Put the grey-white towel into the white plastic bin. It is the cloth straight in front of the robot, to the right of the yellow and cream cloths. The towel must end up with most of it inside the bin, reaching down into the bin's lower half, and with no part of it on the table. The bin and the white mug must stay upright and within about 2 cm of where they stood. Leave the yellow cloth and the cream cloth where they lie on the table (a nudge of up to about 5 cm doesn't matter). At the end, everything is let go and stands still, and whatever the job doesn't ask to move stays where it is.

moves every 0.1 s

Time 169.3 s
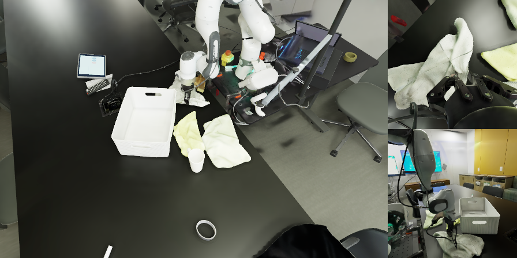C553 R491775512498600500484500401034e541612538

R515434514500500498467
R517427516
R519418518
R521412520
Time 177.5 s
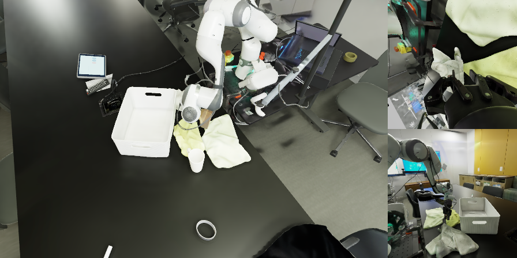C553 R501764481508573568466566433050e538632511

R504503496501500497500
R504504496501500497500
R503503497500500497500
R502502498
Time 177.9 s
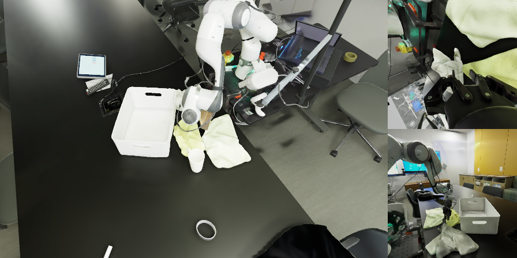C553 R502765480508572569467567434050e537633510

R502500499
R502499500
R501498500
hold
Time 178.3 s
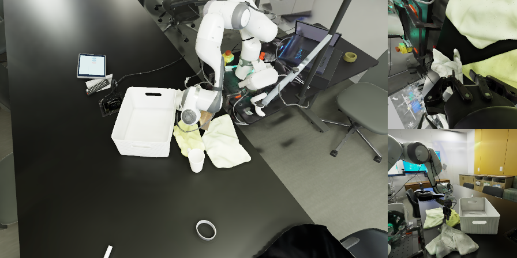C553 R502766480509572569468567433050e537634510

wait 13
R501500502
R501500502
R501505507
R501509512
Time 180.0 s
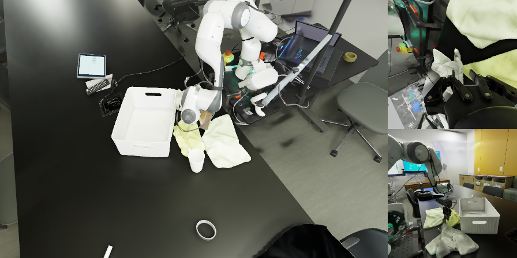C553 R502765481510572569468568434050e537634511

R500515518
R498519522
R496522522
R494522522
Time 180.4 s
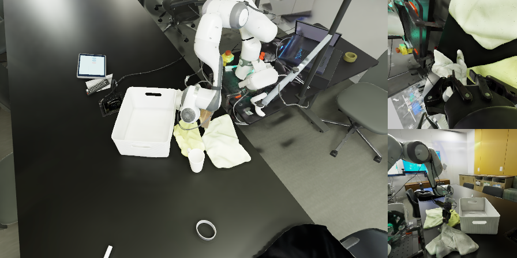C553 R504770487513571569468569435050e536634512

R494520519499498503500
R494518515499498503500
R495515511499498503500
R494514509499498503500
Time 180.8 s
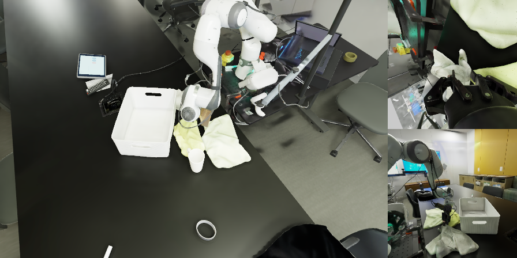C553 R504773492513571569469569435050e535634513

R494511507499498504500
R493510505498498504500
R493508504498498504460
R493507503499498504460
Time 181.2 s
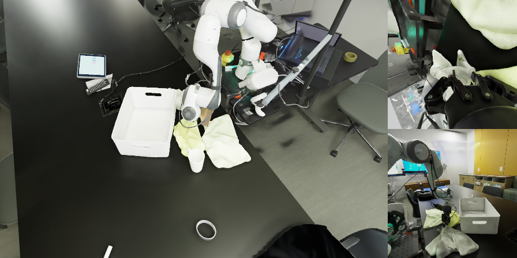C553 R505775494513571569470569434048e534634513

R493505503499499504460
R493505502499499504463
R492504501499499504473
R492504501499499504482
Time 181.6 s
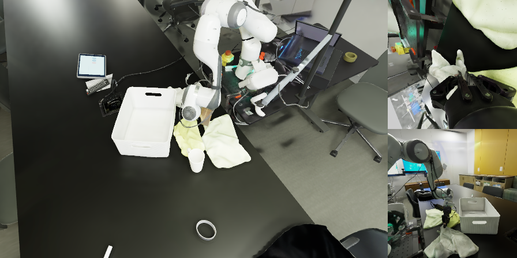C553 R505775494513571569470569434015e534633513

R492505500499499504485
R493506500499499504486
R495506499499499503486
R497506499
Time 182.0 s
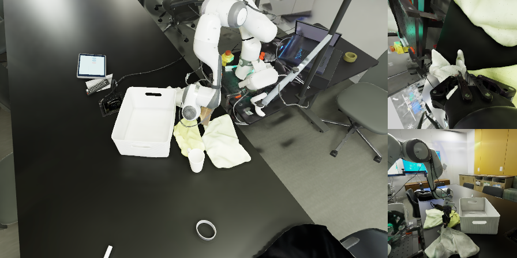C553 R504774495511571569469569434015e535633514

R497506499
R497506498
R497506498
R497506498
R497506498
R497506498
R497506498
R497506498
R497506498
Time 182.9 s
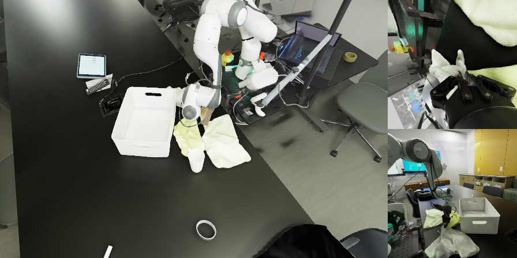C553 R504774495511571569469568434015e535633514

R497506498
R497506498
R497506498
R497506498
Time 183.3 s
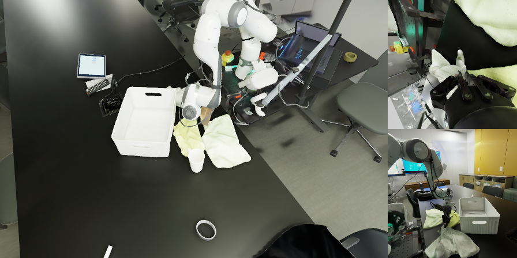C553 R504774495511571569469568434015e535632514

R497506498
R497506498
R497506498
R498501500
R499496501
R500487503
R501479505
R502469507
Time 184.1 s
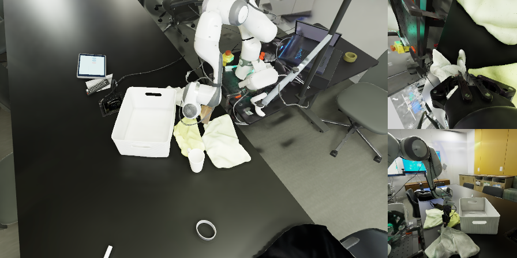C553 R503772496510572569468568434014e536630515

R504461509
R507453511496501501490
R510446513493502500490
R513440515486503501490
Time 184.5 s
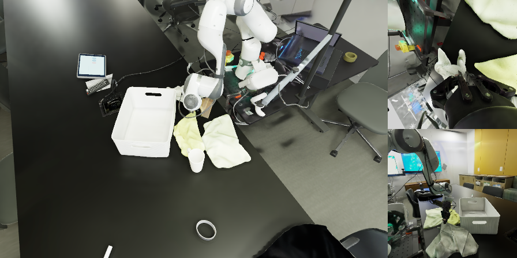C553 R503762497508574567466565432014e540622519

R514436516481504501490
R515432518478504502490
R517431520477504503490
R518431520477504504490
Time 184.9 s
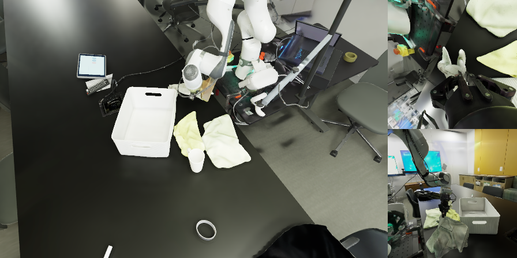C553 R504743501508587548459547422014e557604536

R519432519477504504490
R517433516477504505490
R515434514477504505490
R511434511476503505490
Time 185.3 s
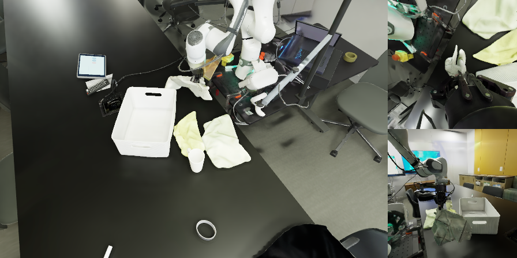C553 R507726505506595530453529417014e578595550

R508434507476503505490
R504434502478504505490
R502435497480506505490
R500436492486510503490
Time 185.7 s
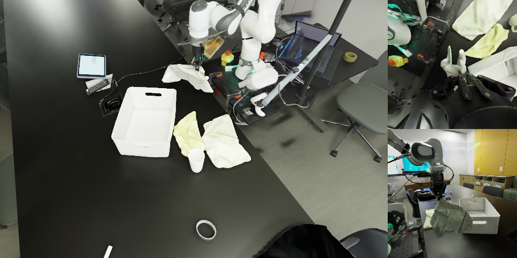C553 R506704506499600505445504417014e600595564

R500437489492513500490
R498439486496516498490
R494439482498518497490
R492444480499517496490
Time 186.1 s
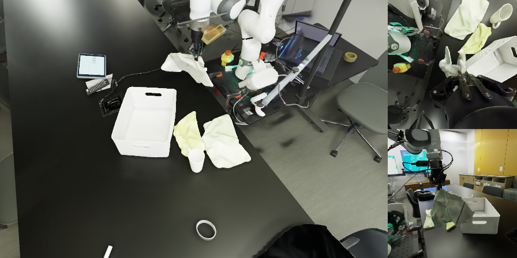C553 R505689505496600500434498425014e607597568

R492448479500516496490
R493455480500514495490
R493460480500513495490
R493468481500511494490
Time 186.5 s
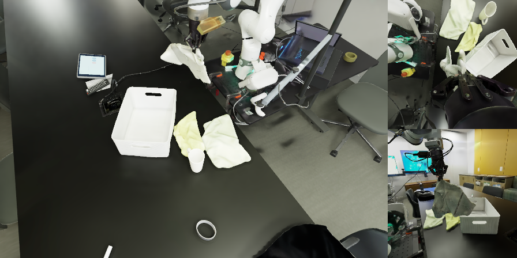C553 R502674501495600500423496437014e606597566

R494472482501509494490
R496481485501506494490
R498488487500504495490
R500493490500502495490
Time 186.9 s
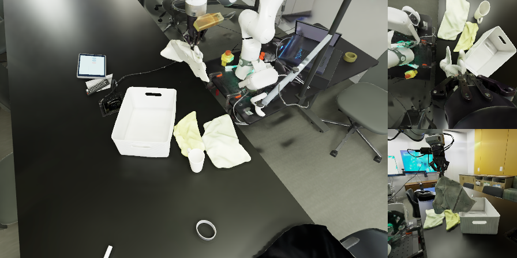C553 R501670499496600500419497441014e604596565

R502495491500501495490
R502495491500501495490
R502494491500500495490
R501495492500500496490
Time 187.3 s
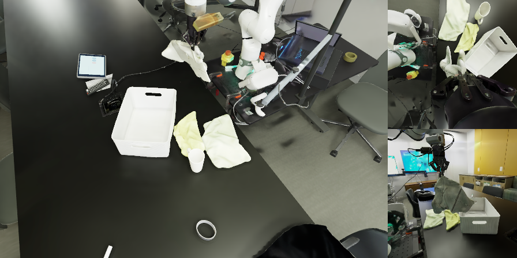C553 R501670499498600500419498442014e604596564

R499496494
R499498497
hold
hold
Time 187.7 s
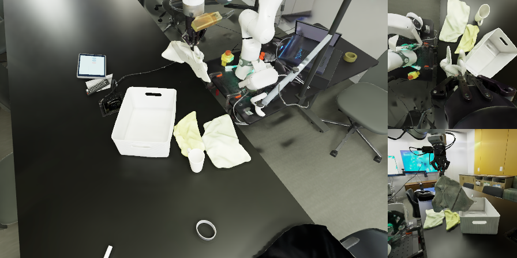C553 R501669497501600500418501442014e601595562

hold
R502499501
hold
hold
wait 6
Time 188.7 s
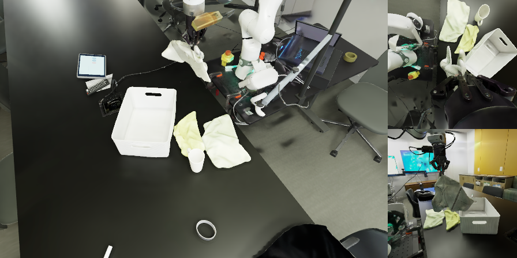C553 R501668497500600500419500442014e601595562

R501502501
R501502501
R501502501
R500502500
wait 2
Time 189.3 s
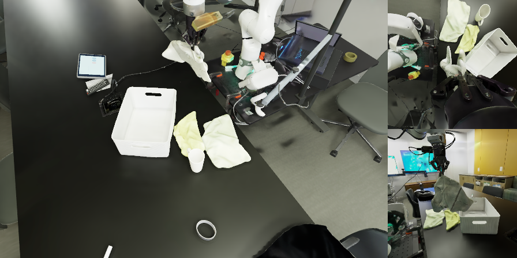C553 R501669497500600500418501442014e602595563

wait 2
R494500494500502501490
R488500489500503502490
R480501482499506503490
R472501477499509504490
R463502471499511504490
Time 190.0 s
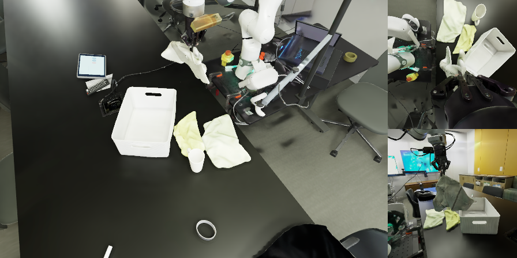C553 R499669494498600499416497445014e600595561

R457502467500512504490
R451502463500514504490
R446502460500515505490
R441503455500516506490
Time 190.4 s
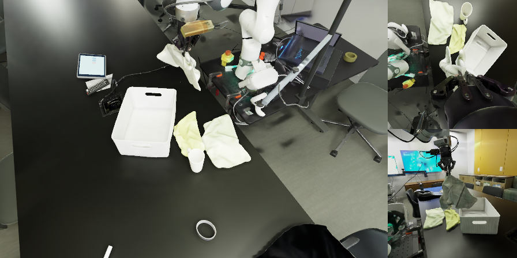C553 R489669484493600498410493456014e591594556

R437503452500517506490
R433503448500518507490
R430503445499519507490
R428504442499520507490
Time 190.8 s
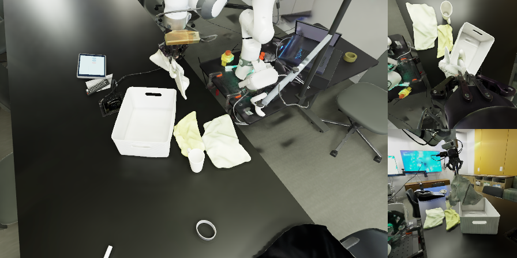C553 R473670472486599500405486472014e575596549

R427504440498521507490
R427506438498521507490
R428508437498521507490
R432518439499516505490
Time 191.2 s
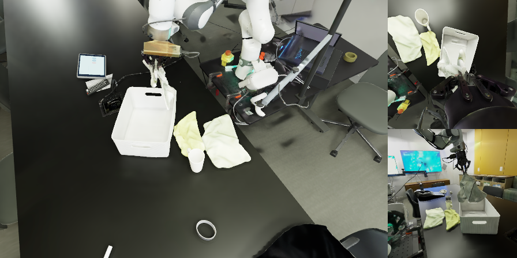C553 R455671457478598500403478490014e558602540

R435527442500511503490
R444544452501507501490
R451557460501505501490
R464568472501504501490
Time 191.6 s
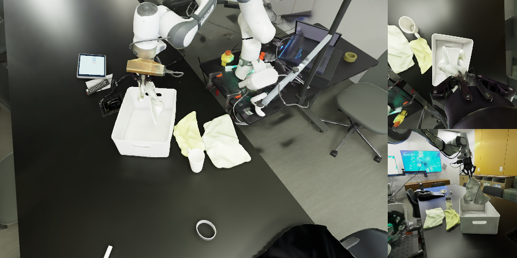C553 R442683446478598501402478496014e543614529

R473573479501503502490
R481574485501502502490
R487574489501501503490
R489575492500501503490
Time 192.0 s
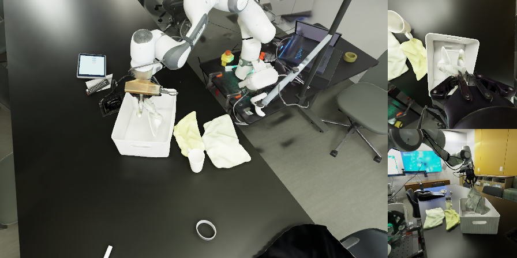C553 R437705443480598502402480497014e536622525

R489576494501501504490
R481572496501501504490
R474569497501501503490
R466562496500501503490
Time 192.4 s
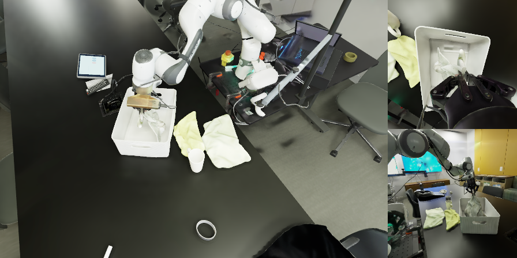C553 R434724444479598502402479497014e532628523

R460558496501501503490
R460554493500500504490
R463551491500499504490
R469548490501498504490
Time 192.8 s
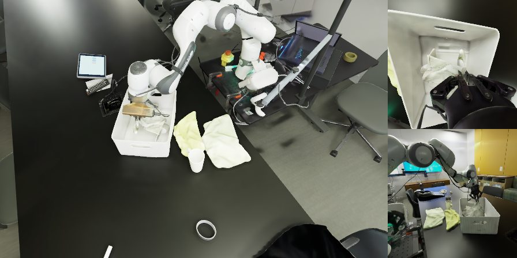C553 R425741446479598502402479499014e525641520

R473546489501498503490
R477541489501498503490
R480538489501498504490
R483533489501498504490
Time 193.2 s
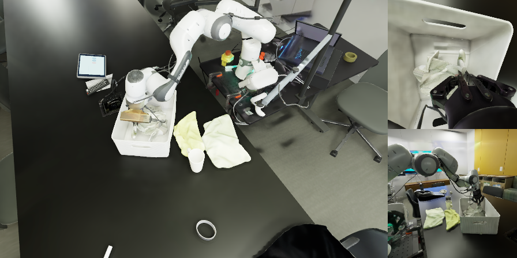C553 R421751446480598502402480500014e522650518

R485530490501498504490
R488523491501498504490
R490518491501498503490
R492513492501498503490
